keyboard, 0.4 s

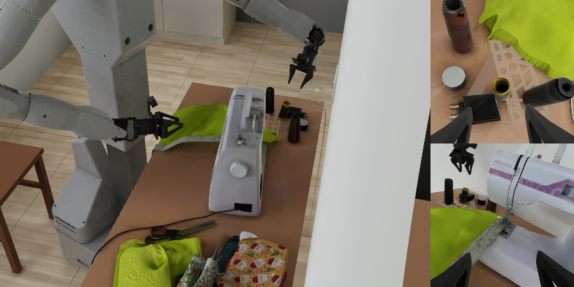R -133 1140 1525, 95 8 30, 31 -25 -92, 61. L 331 1195 1867, -42 70 -58, -88 -15 45, 51. Base. Camera 1347, 0 63 78, 100 0 0

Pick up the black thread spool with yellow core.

R> a12 f14 w3 i7 L> a4 f4
